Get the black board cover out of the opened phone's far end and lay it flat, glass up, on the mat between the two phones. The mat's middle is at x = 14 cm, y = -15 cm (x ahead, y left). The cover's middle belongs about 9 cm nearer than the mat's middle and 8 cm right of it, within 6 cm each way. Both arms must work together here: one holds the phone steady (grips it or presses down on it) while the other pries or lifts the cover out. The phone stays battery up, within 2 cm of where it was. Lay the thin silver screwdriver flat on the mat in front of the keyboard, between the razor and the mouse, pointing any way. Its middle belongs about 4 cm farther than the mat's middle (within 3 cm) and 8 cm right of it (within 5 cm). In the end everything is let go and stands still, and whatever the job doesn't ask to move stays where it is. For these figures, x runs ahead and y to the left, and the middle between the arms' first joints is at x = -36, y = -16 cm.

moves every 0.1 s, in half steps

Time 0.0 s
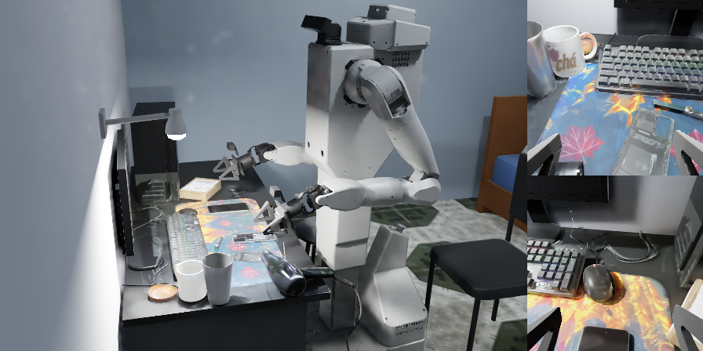C520 R453686751411532467465501594089e605681800 L498691640412537470468499595089e646679697

R505502487505494498460 L499504521499510497460
R510504472508486495460 L496504541498518495460
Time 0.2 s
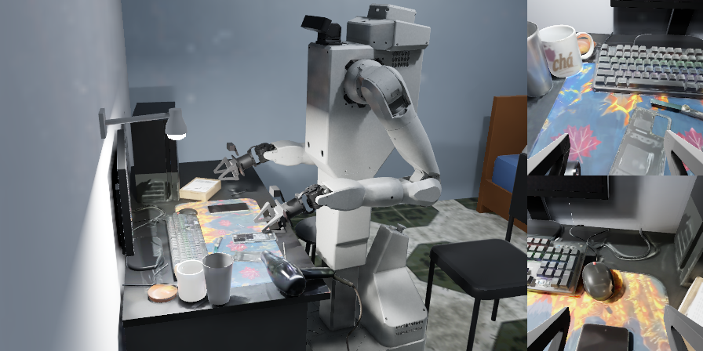C520 R454687751413535466464500593065e604681801 L497692643412538474471499596065e647679696

R516502457514478490471 L495508560495528490460
R517500447519472490491 L498506565493532489463
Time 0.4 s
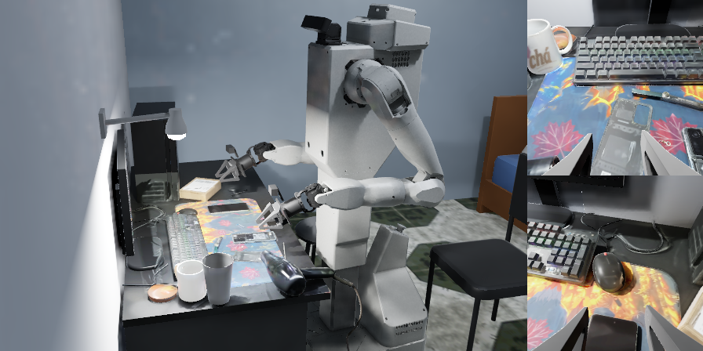C520 R455689746418541461456496590045e601681805 L497694650411542483481500598031e649678691

R512494462512482496500 L498502540494522493479
R509494463512482496500 L497506537494520493494
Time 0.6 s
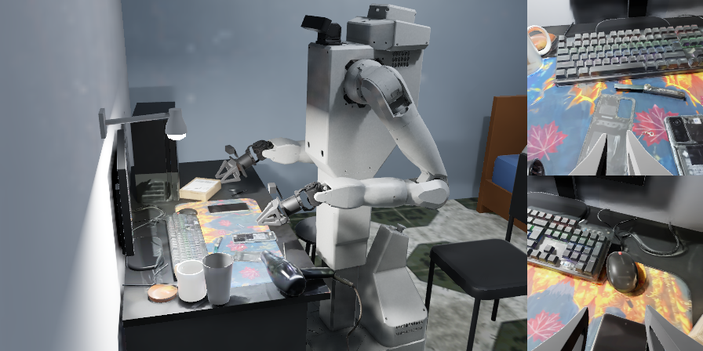C520 R456689743421545458450493586045e597682809 L497694654411544489489503599016e651678686

R518502451516476491500 L495512556495528490500
R516502461511480493500 L494506547496522492500
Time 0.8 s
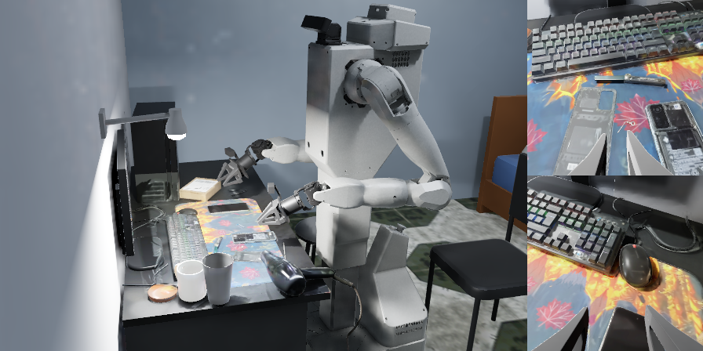C520 R458690738427550454443492582045e593683812 L498697662413549498499502600016e652677683

R505492470511482498500 L495508532493518495500
R512500462515480493500 L492516544493522495500
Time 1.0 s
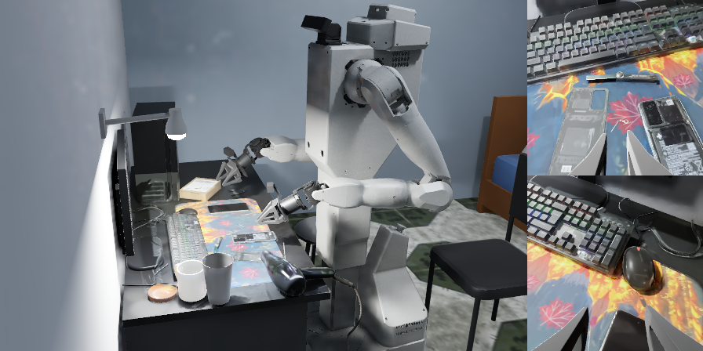C520 R459690735430554453439489578045e588683814 L497697665413550502505504600016e652677679

R516502461513480494500 L494520547496522494500
R507494469510482497500 L493528536496516494500
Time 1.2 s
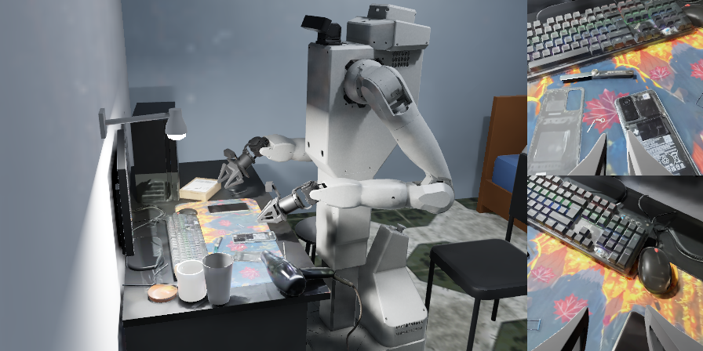C520 R460689731435557450433488573045e583683817 L497700671415552509513505599016e652677676

R510500467513482494500 L493538538496516494500
R514502461515480493500 L493546553498520495500
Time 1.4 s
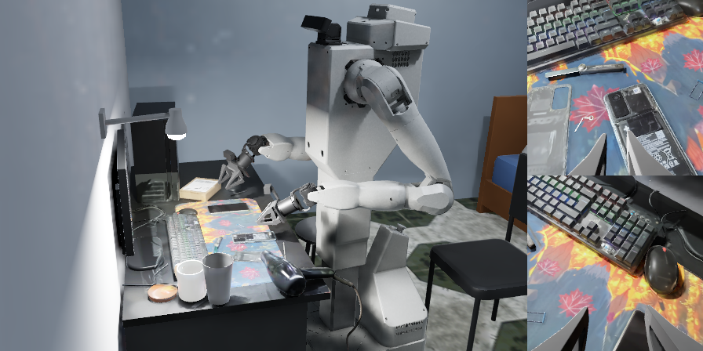C520 R461690728440562449428486568045e578683819 L497705676417554514519505598016e651677674

R508498471508486496500 L495528530497514497500
R505498474510486497500 L494528523494512498500
